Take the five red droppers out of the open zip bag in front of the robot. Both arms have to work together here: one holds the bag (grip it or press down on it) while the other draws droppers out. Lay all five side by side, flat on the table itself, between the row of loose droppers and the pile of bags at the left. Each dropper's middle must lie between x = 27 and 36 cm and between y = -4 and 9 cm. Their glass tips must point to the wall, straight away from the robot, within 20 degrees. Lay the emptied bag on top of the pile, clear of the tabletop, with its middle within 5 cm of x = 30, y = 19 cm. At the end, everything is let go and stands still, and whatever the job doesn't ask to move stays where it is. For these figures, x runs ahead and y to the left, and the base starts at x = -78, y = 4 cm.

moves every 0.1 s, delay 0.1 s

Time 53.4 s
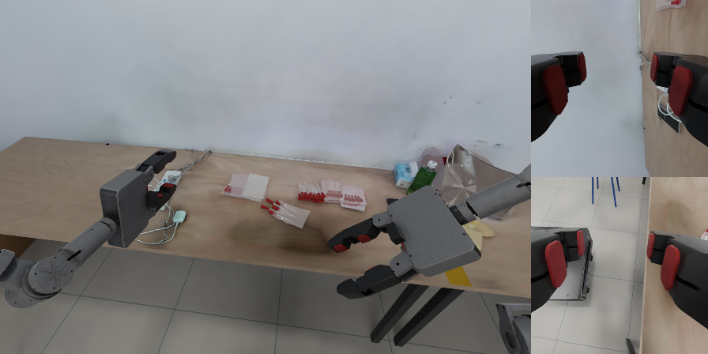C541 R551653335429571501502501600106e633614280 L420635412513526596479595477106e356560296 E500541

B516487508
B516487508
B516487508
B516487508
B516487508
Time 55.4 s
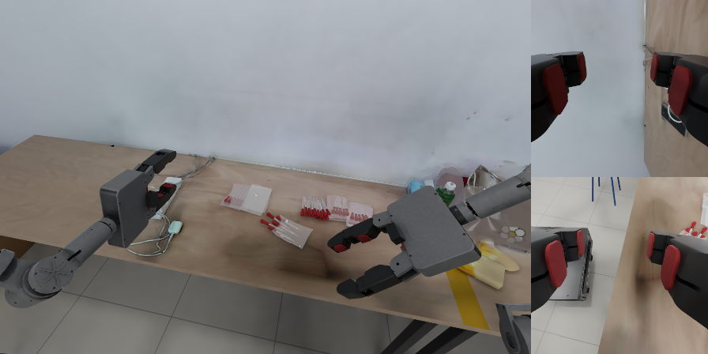C541 R549660340429571501502501600106e631621284 L419642418514526596479595478106e354567302 E500541

B516488508
B516488508
B516488508
B516487507
B516487508
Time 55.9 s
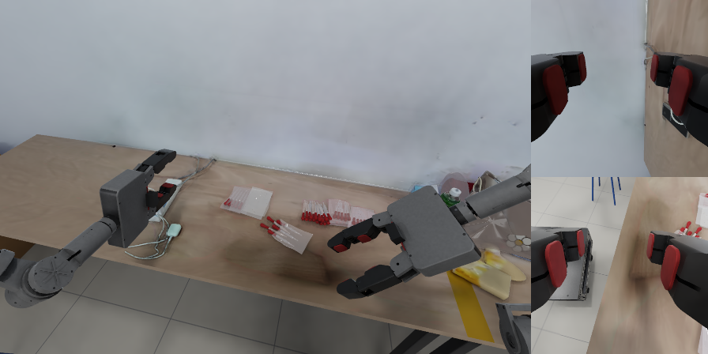C541 R543656338429571501502501600106e625617283 L412638416514526596479595477106e348563299 E500541

B516487508
B516487508
B516487508
B516487508
B516487508
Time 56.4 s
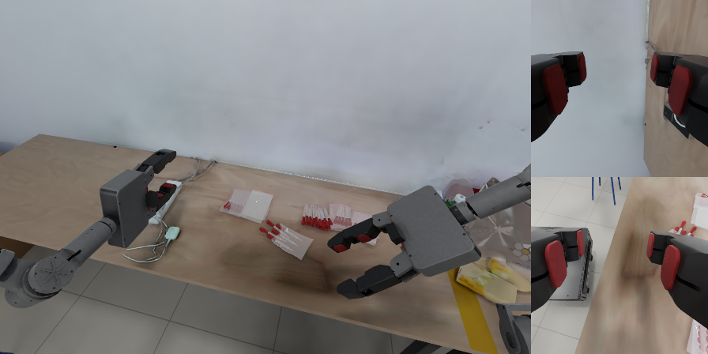C541 R548653339429571502503501600106e629614283 L418636418515526596479595478106e352560303 E500541

B516487508
B516487508
B515487508
B515487508
B515488508
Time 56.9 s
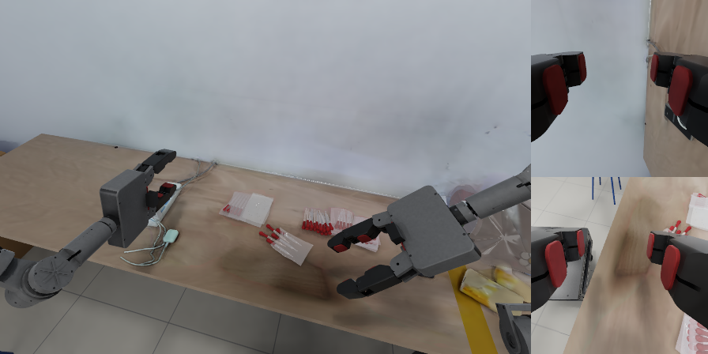C541 R549655337429571502503501600106e631616281 L419637416515526596479595478106e354562301 E500541

B516488508
B516488508
B516487508
B516487508
B516487508
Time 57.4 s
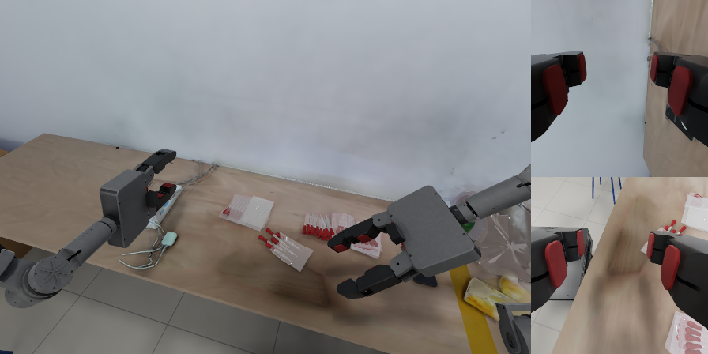C541 R550655338429571500501501600106e633616283 L418637414512526596479595477106e355562297 E500541

B516487507
B516487508
B516487508
B516487508
B516487508
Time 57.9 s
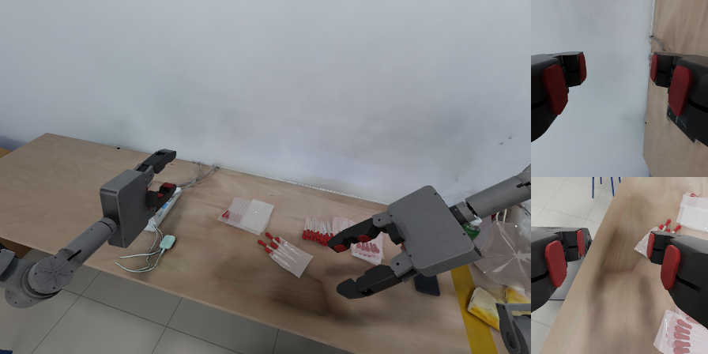C541 R550655338429571501502501600106e632615283 L419637415513526596479595477106e355562299 E500541

B515487508
B515487508
B515487508
B516487508
B516487508
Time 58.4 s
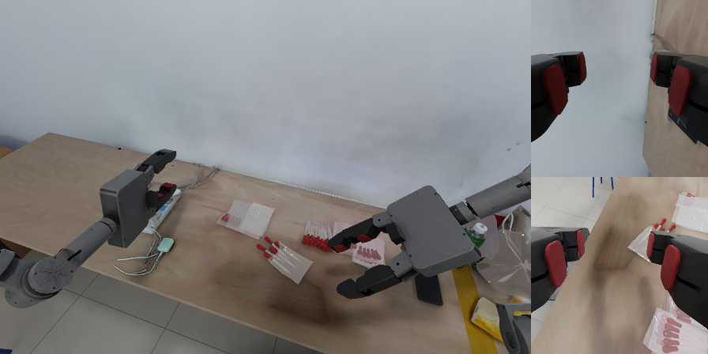C541 R547653339429571501503501600106e629614283 L417635418514526596479595478106e352560302 E500541

B516487508
B516487508
B516488508
B516488508
B516488508
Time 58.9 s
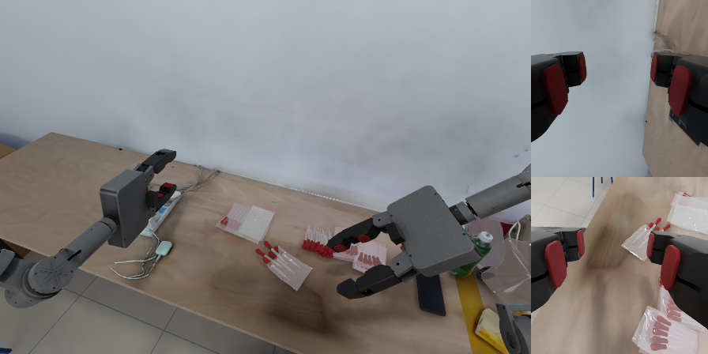C541 R546651338429571501502501600106e628612283 L416633417514526596479595478106e351558301 E500541

B515487508
B515487508
B515487508
B516487508
B516487507
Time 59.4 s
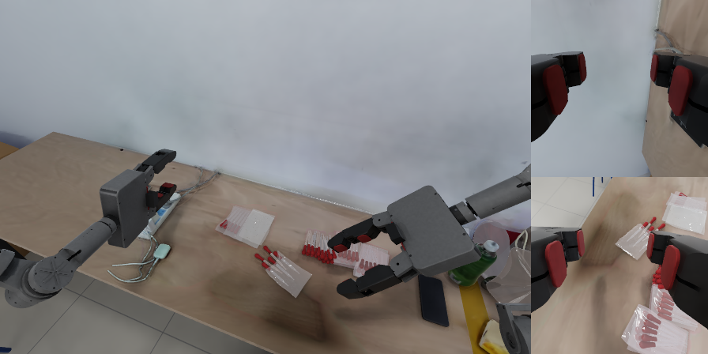C540 R545655336429571502503501600106e626616280 L415637416515526595479595478106e349562301 E500541

B516487508
B516487508
B515487508
B515487508
B515487508
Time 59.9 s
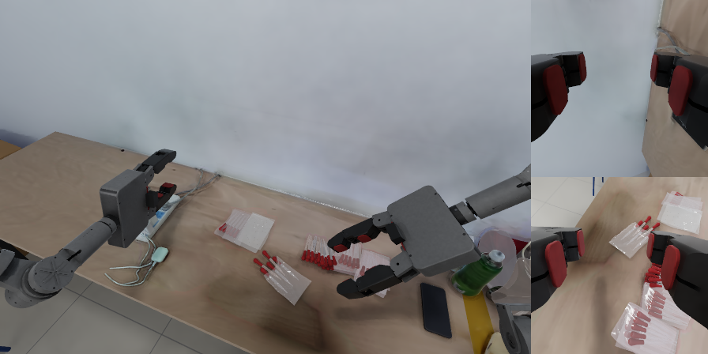C541 R547653338429571501502501600106e628614282 L416636416514526596479595478106e351561300 E500541

B516487508
B516487508
B516487508
B516487508
B515487508
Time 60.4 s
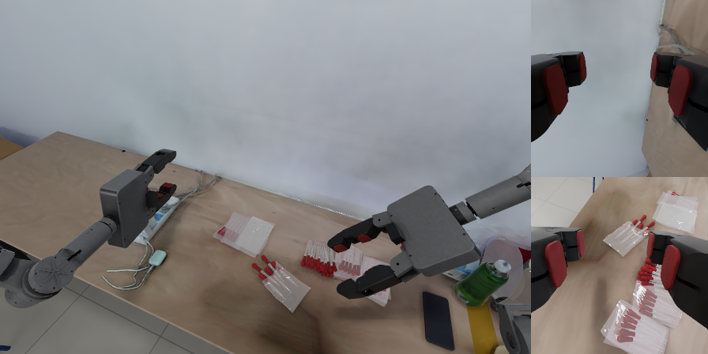C541 R550656337429571501502501600106e631616282 L419638415514526596479595477106e354563299 E500541

B511490506
B507493504
B504496502
hold
hold
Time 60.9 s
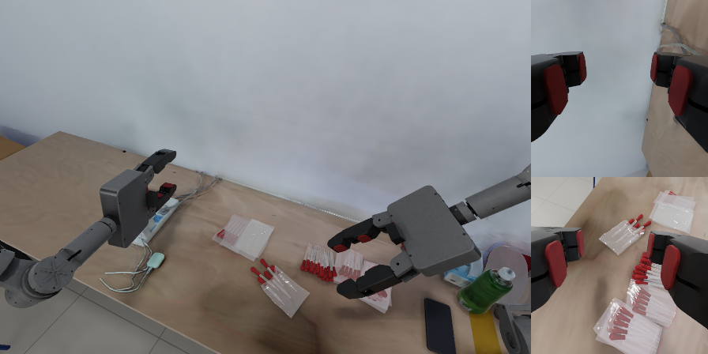C541 R552653337429571501502501600106e634614282 L421636414513526596479595477106e357560298 E500541

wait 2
R500502501499501499500e500499501
R502506504499503497500e500499500
R504512507498505495500e501500499
R505518511498508493500e502500498
R507522515498510491500e502500497
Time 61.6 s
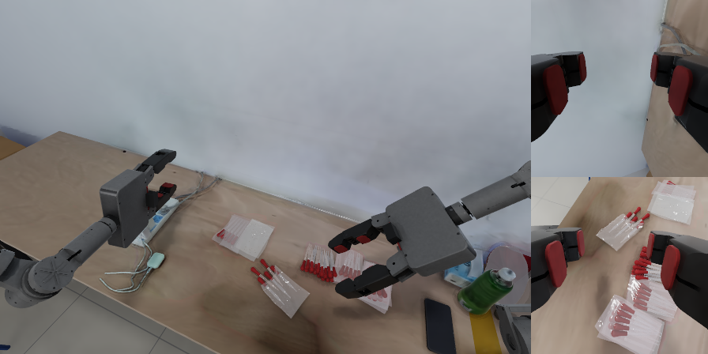C541 R553658340435576504510503599106e635614282 L421636414513526596479595477106e357560298 E500541

R508525517499512490500e502500497
R509526519500514490500e503501495
R508526520500515490500e503500496
R506524521501515491500e503499497
R503521521503515492500e503500496
